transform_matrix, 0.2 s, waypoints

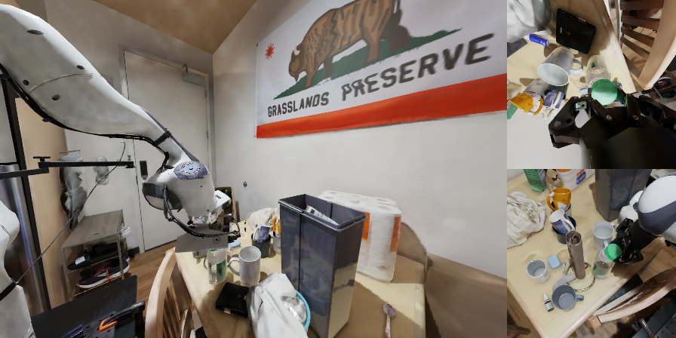R 441 33 189, 29 39 -88, -84 54 -3, 60. Camera 250 -452 530, 62 78 -12, 78 -62 0
matrix: -0.464 -0.838 0.287 0.441 -0.743 0.544 0.390 0.033 -0.483 -0.032 -0.875 0.189; gripper: 0.060

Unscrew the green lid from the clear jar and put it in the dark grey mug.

matrix: -0.462 -0.845 0.270 0.439 -0.745 0.534 0.399 0.032 -0.481 -0.017 -0.877 0.190; gripper: 0.021
